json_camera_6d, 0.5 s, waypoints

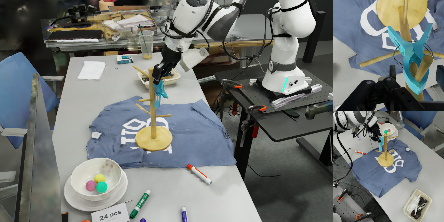R -22 -121 1152, -32 62 71, -56 48 -67, 56. Camera 892, 0 -81 -58
{"arm": {"position": [-0.022, -0.121, 1.152], "rotation": [0.762, 0.619, -0.191, -0.561, 0.482, -0.673], "gripper": 0.056}}

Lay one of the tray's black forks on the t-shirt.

{"arm": {"position": [0.009, -0.155, 1.102], "rotation": [0.776, 0.606, -0.173, -0.539, 0.495, -0.681], "gripper": 0.055}}
